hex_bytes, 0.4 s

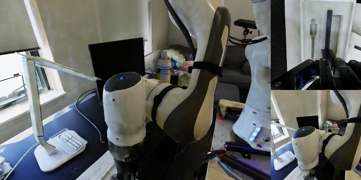R -31 436 243, -1 100 -1, -54 -1 -84, 8. Camera 482, -2 43 90, 100 4 0

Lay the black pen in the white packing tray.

7FE7F8801800800800FEE
